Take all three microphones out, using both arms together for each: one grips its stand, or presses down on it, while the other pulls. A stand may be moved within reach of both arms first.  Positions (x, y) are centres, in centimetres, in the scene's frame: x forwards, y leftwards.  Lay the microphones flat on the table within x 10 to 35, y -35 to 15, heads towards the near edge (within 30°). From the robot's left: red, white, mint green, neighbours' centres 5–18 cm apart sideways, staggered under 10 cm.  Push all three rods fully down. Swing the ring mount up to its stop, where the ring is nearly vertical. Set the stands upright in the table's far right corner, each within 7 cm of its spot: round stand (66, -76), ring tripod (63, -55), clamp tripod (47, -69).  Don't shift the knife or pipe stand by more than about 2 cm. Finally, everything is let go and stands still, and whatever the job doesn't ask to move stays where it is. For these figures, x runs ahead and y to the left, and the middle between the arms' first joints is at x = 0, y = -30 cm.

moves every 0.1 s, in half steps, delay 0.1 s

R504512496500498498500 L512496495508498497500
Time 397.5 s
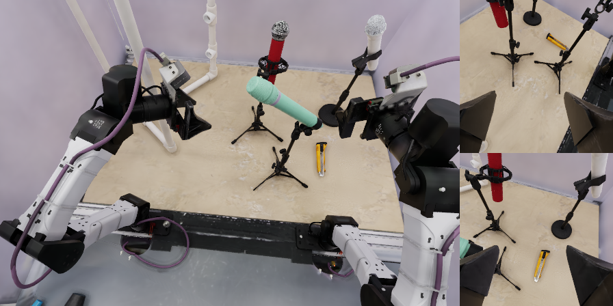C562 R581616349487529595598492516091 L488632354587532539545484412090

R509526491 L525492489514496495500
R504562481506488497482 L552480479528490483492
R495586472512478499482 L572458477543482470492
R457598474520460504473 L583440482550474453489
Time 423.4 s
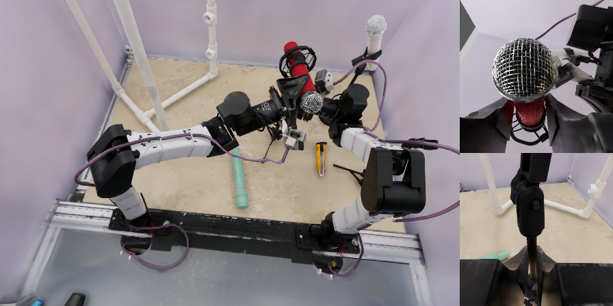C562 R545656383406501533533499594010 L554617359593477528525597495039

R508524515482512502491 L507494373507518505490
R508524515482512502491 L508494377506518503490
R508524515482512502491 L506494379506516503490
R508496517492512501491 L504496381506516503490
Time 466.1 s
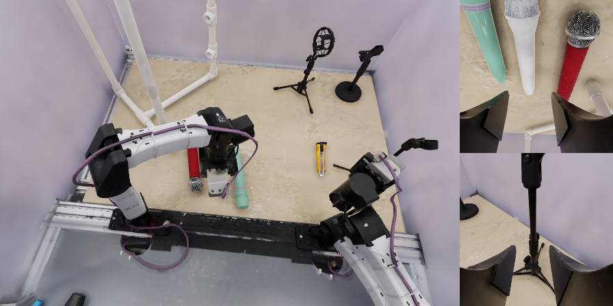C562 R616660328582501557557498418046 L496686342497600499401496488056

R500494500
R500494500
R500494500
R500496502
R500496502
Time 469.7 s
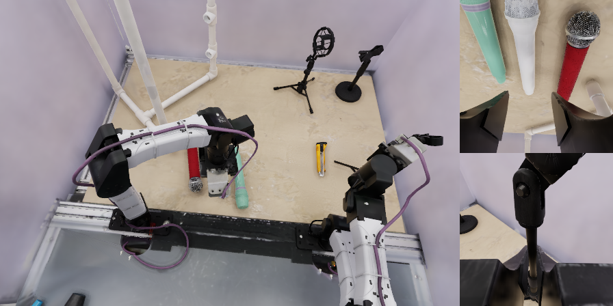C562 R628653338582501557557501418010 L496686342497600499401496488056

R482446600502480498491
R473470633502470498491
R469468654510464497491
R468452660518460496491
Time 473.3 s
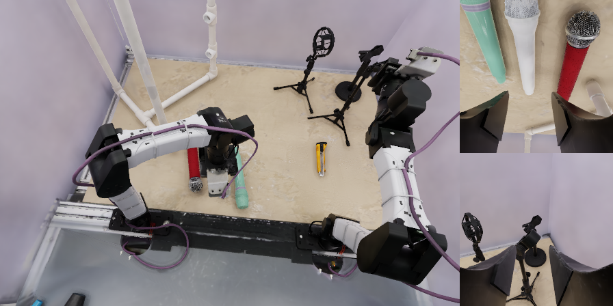C562 R618617385538491592592502462045 L496686342497600499401496488056

R505462526474486505500
R497508514475490507500
R500518504480494504500
R502512496486498503500
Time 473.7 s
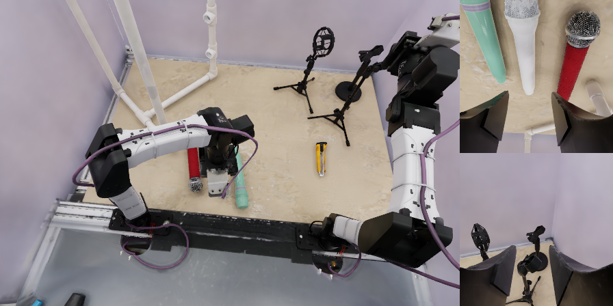C562 R619608390532498595595501468045 L496686342497600499401496488056

R503500492494498501500
R503492494
R505486493
R503486494
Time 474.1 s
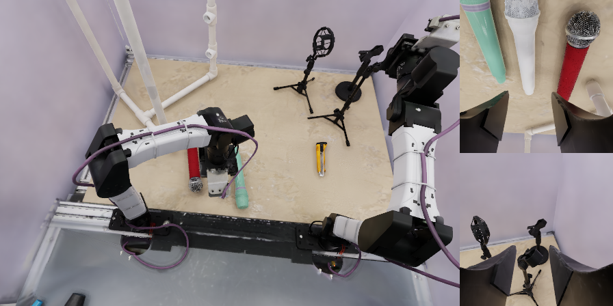C562 R619610390531502595595501469045 L496686342497600499401496488056

R502488496
R500496498
hold
hold
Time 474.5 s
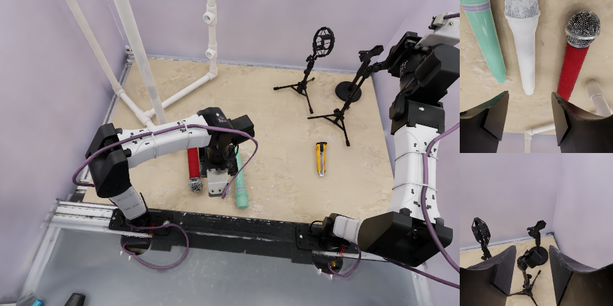C562 R619609389531502595595501469045 L496686342497600499401496488056

hold
hold
hold
R503502512500502500488
R507506525500500500488
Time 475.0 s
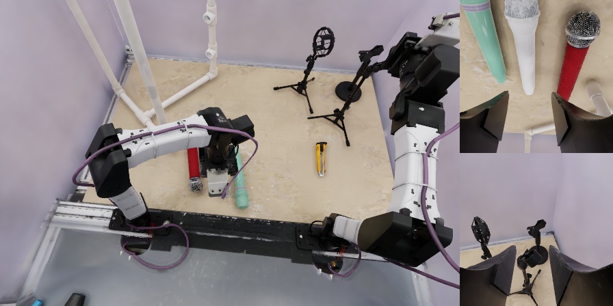C562 R619609389531502595595501469044 L496686342497600499401496488056

R513512551500500498466
R517518573500500498474
R518520581504500498473
R518516579506500497491
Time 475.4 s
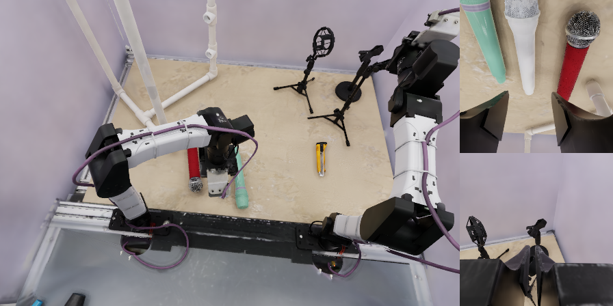C562 R621612395531506595595501469009 L496686342497600499401496488056

R511534553506500497500
R503548532506500497500
R500594516492500501500
R497650512477500506500
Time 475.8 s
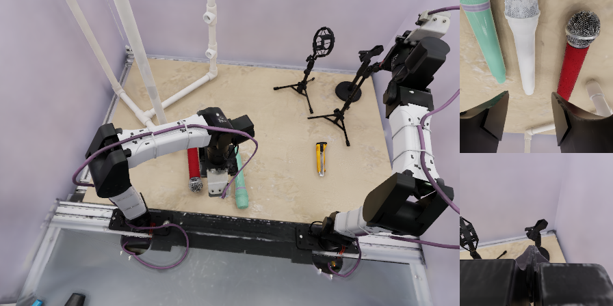C562 R624620404531506595595501469000 L496686342497600499401496488056

R494682505467500509500
R494716501457500512500
R494738497451500515500
R493754495445500517500
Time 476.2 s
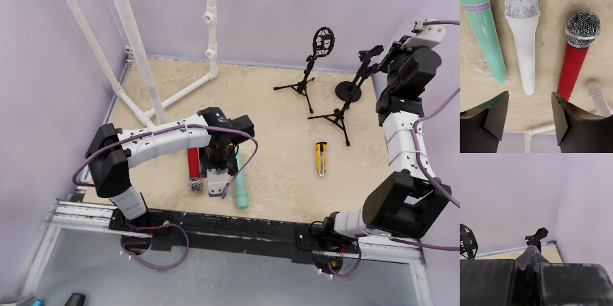C562 R624621405531496595595501469000 L496686342497600499401496488056

R493760493443500518500
R491760489443500518500
R491762487441500518500
R488762483441500518500
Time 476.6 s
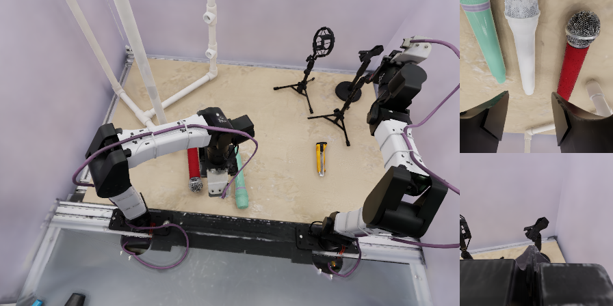C562 R624632405531496595595501469000 L496686342497600499401496488056

R488760479441500518500
R486758477443500518500
R485750475443500518500
R483742474445500517500
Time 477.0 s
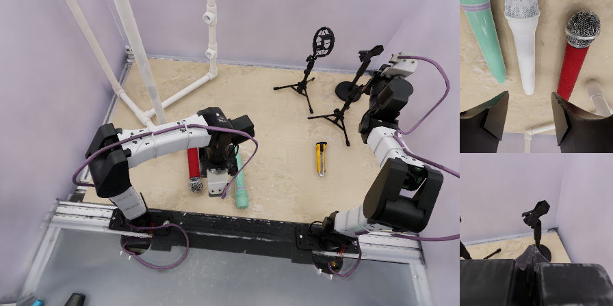C562 R624645405531498595595500469000 L496686342497600499401496488056

R483728472445500517500
R483716470447500517500
R483722470442500520500
R483728468438500520500
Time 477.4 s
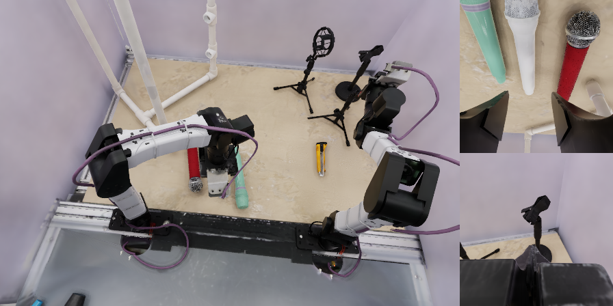C562 R624648404531492595595500469000 L496686342497600499401496488056

R483706472438500520500
R486686477440500520500
R488630485449500517500
R491578495461500514500
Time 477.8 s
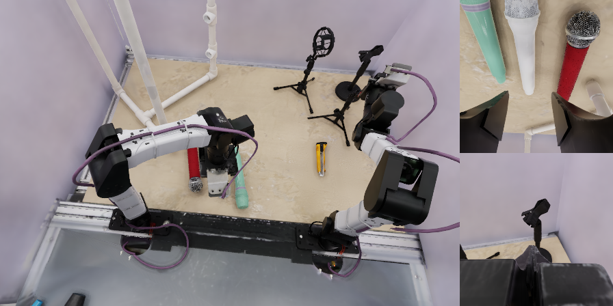C562 R624648404531489594595500469000 L496686342497600499401496488056

R492522497467500511500
R492464497479500508500
R488432481482500506514
R482398464492500503510
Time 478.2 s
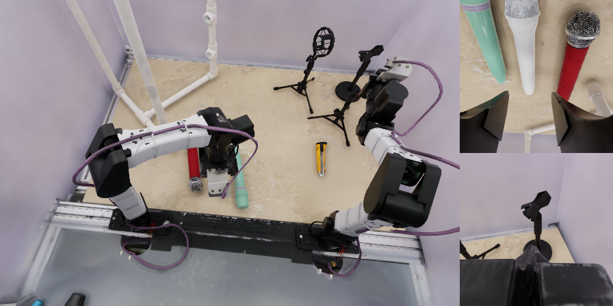C562 R624648405531501595595500469000 L496686342497600499401496488056

R470410425496500500535
R459440396496500502525
R462482401492500503529
R468516421490500503512
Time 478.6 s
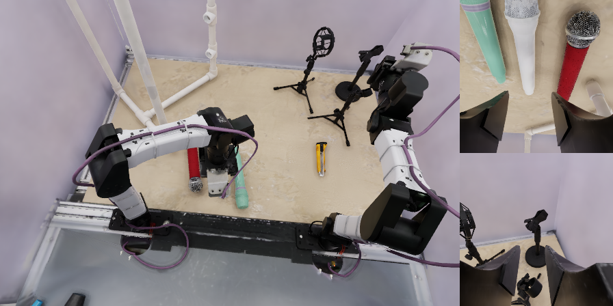C562 R621629395531497595595500469037 L496686342497600499401496488056

R482542460486500505507
R490556485484500506500
R494552497484500506500
R494540499490500503500
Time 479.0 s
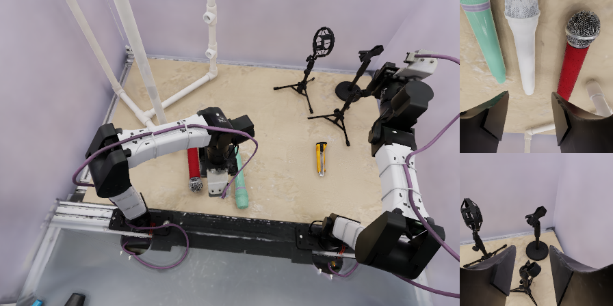C562 R618628388531498595595500469046 L496686342497600499401496488056

R494534499492500503500
R494532499492500503500
R496526498494500503500
R496514498
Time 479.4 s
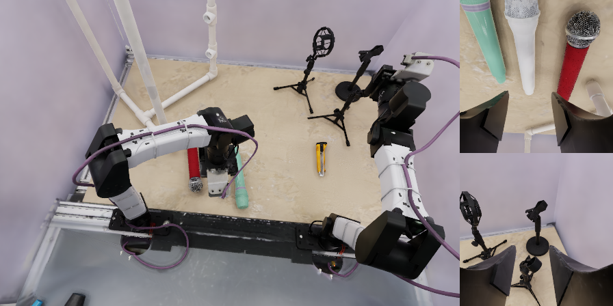C562 R618631388531501595595500469046 L496686342497600499401496488056

R498506498
hold
hold
R502496500
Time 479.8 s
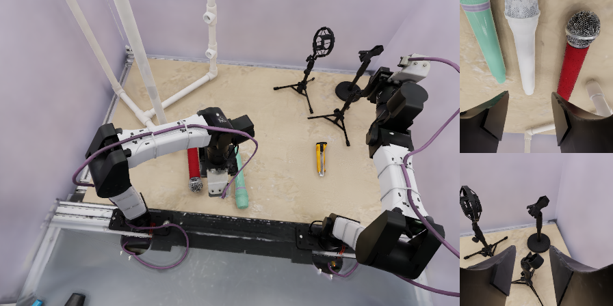C562 R617633388530503595595500470046 L496686342497600499401496488056

R502496500
R502494500
R502496500
R502496500
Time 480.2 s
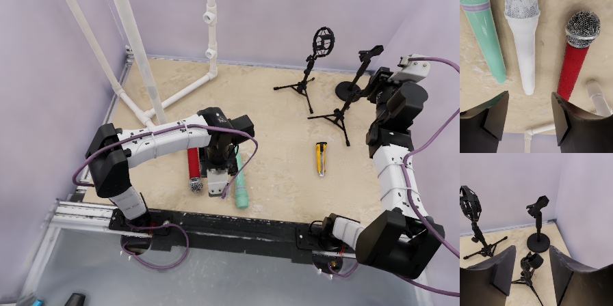C562 R617633388531503595595500469046 L496686342497600499401496488056

R502496500
R500496500
R500496500
R500496500
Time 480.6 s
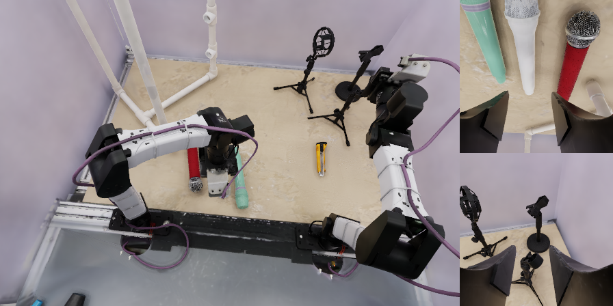C562 R618633388531503595595500469046 L496686342497600499401496488056

R500496500
R500496500
R500496500
R500496500
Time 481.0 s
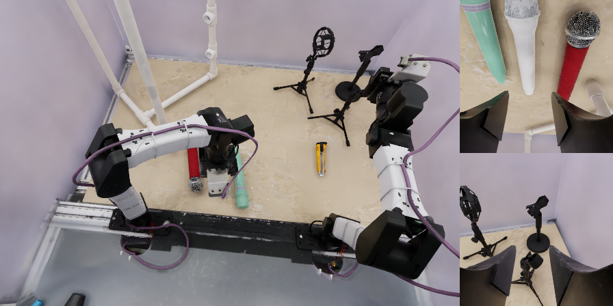C562 R618633388531503595595500469046 L496686342497600499401496488056

R500496500
R500496500
done
